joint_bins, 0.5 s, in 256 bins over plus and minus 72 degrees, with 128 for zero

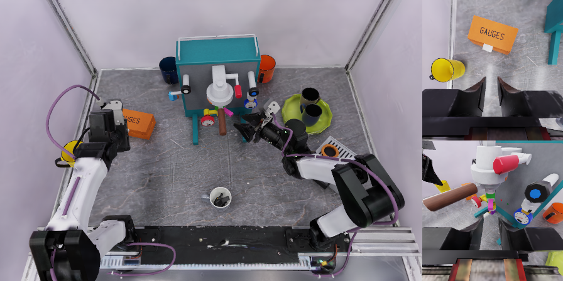R joints 24 87 30 56 -27 -1, 347 -64 177, 63 78 0, 78 -63 -1, 37. L joints 2 60 46 -30 -7 1, 290 334 152, 70 14 -70, 11 -99 -9, 26. Camera -162 11 952, 49 3 -87, 1 -100 -2

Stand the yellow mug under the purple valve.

128 128 128 128 128 128 115 141 138 130 125 94 83 75
